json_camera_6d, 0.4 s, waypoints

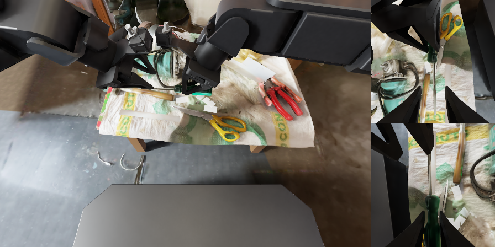R 4 -85 392, -42 45 79, 15 -82 55, 21. L -79 -97 358, 61 21 76, -12 98 -17, 33. Base. Camera 431, -1 -50 -87
{"right": {"position": [0.004, -0.085, 0.392], "rotation": [-0.893, -0.351, -0.281, 0.152, -0.823, 0.547], "gripper": 0.021}, "left": {"position": [-0.079, -0.097, 0.358], "rotation": [0.780, -0.010, -0.626, -0.122, 0.978, -0.168], "gripper": 0.033}, "base": [0.000, 0.000, 0.000]}

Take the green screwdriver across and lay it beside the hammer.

{"right": {"position": [0.004, -0.085, 0.392], "rotation": [-0.893, -0.351, -0.281, 0.152, -0.823, 0.547], "gripper": 0.000}, "left": {"position": [-0.062, -0.089, 0.378], "rotation": [0.784, -0.032, -0.620, -0.093, 0.982, -0.167], "gripper": 0.034}, "base": [0.000, 0.000, -0.001]}
